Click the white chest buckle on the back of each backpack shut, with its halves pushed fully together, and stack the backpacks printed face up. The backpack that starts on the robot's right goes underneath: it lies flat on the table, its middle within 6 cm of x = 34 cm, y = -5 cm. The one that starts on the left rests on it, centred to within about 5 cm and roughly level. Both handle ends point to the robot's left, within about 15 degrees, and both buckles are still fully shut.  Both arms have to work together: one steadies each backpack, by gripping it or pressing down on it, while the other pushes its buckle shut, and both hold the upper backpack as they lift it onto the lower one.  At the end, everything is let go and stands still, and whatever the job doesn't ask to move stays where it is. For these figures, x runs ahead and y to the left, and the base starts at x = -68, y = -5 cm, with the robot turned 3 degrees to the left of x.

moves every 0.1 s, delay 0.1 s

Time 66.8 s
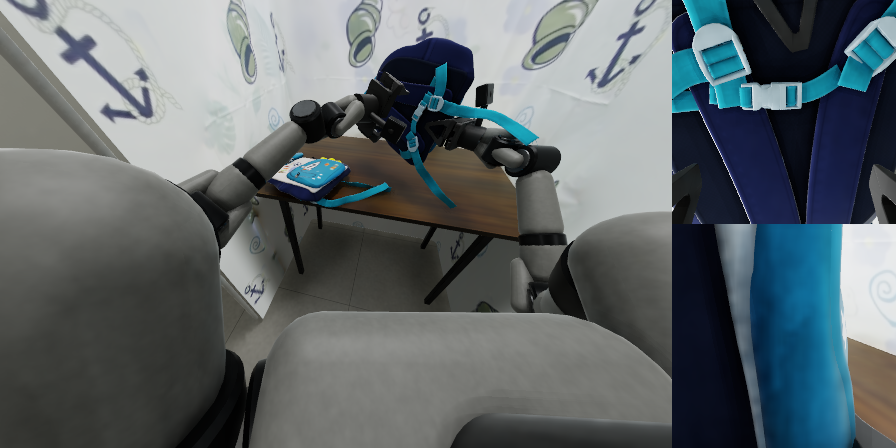C546 R569547395438500578578505562044e595582277 L539537389582519554471595510089e442552301

R513511494514499483490 L466516505495499498500
R513512493514499482490 L464517505494499498500
R515512494513499482490 L463517505495499499500
R517513494513500483490 L463517506495499499500
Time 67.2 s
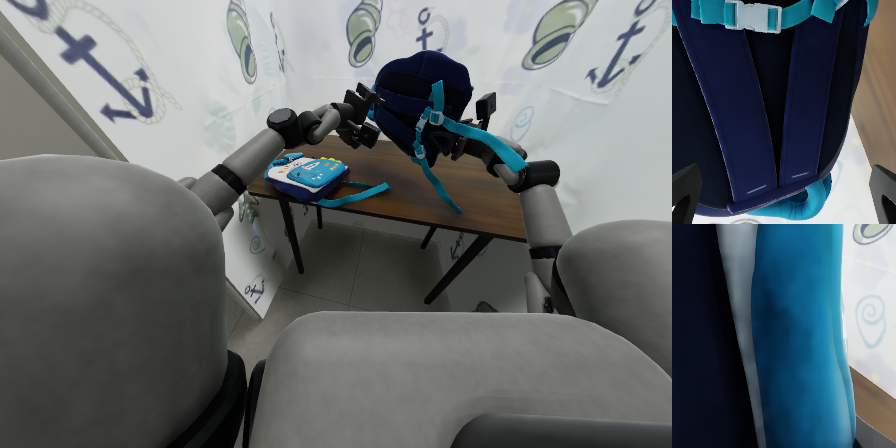C546 R572550392436499577574474562044e600583271 L526543391581522554473596502089e435553297

R519513495513500483490 L464517506495499499500
R519512494514500483490 L464517506495499499500
R519511494514500482490 L463516505495499498500
R518511494514500483490 L463516505494499498500
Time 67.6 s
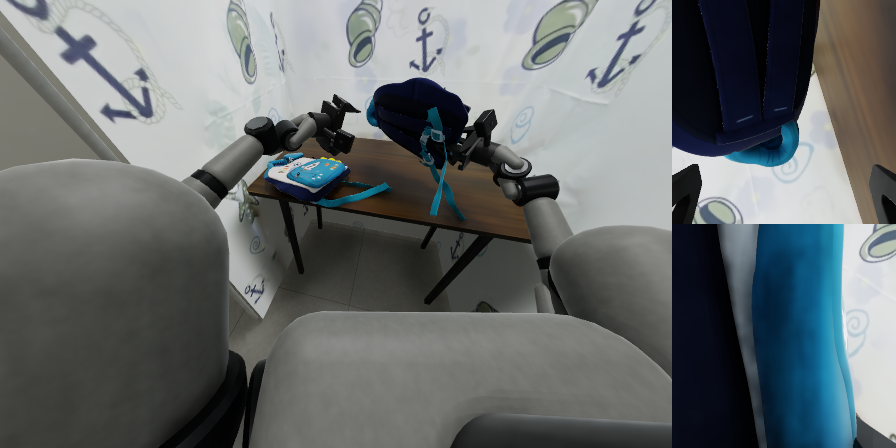C546 R577555389434501575563445555044e602583267 L511550394581525553474596495089e431552293

R518510495514500483490 L464516505494499499500
R518510494514500483490 L470513504496499499500
R519510494514500483490 L476510503497499499500
R519509494514500483490 L486507501
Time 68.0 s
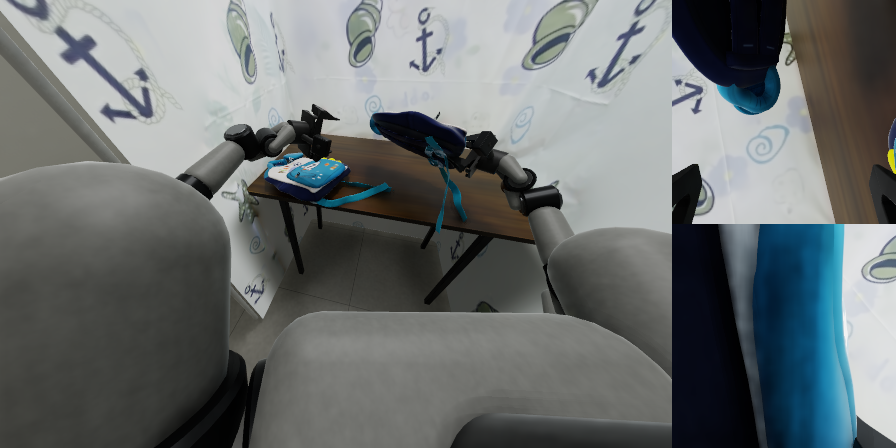C546 R582560386433503574544421543044e603582265 L498556396580527553476596487089e428552291

R519508495515500483490 L491503501
R519503495516500483490 L497500500
R518501496516500484490
R518502495515500484490 L501498499
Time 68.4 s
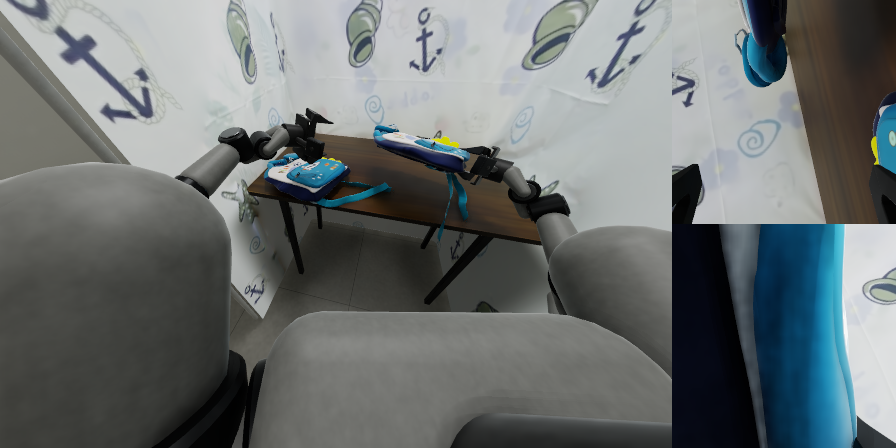C546 R587566384432506573521406527044e604581266 L495558396580528553476596485089e428552291

R517503495515499485490 L501498499
R515500496513499488490 L501498499
R512498498511500491490
R508495498508500495490
